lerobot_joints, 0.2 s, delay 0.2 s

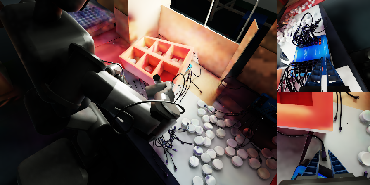R joints -39 -53 63 -91 -36 44 -49, 413 -204 37, 40 14 -91, 34 -94 0, 28. L joints -22 15 -56 -91 -130 -45 -28, 218 -163 68, 1 -76 -65, -95 19 -24, 10. Camera -67 -559 890, 38 48 -79, 79 -61 0
{"right_j1.pos": -39.2, "right_j2.pos": -53.3, "right_j3.pos": 63.4, "right_j4.pos": -91.1, "right_j5.pos": -36.3, "right_j6.pos": 44.4, "right_j7.pos": -49.1, "right_grip.pos": 28, "left_j1.pos": -22.4, "left_j2.pos": 14.6, "left_j3.pos": -55.6, "left_j4.pos": -91.2, "left_j5.pos": -130.1, "left_j6.pos": -44.9, "left_j7.pos": -28.3, "left_grip.pos": 10}

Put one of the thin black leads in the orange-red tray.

{"right_j1.pos": -18.9, "right_j2.pos": -64.7, "right_j3.pos": 53.0, "right_j4.pos": -122.7, "right_j5.pos": -12.1, "right_j6.pos": 53.1, "right_j7.pos": -18.2, "right_grip.pos": 28, "left_j1.pos": -23.6, "left_j2.pos": 22.0, "left_j3.pos": -47.5, "left_j4.pos": -105.1, "left_j5.pos": -129.3, "left_j6.pos": -57.5, "left_j7.pos": -44.0, "left_grip.pos": 11}
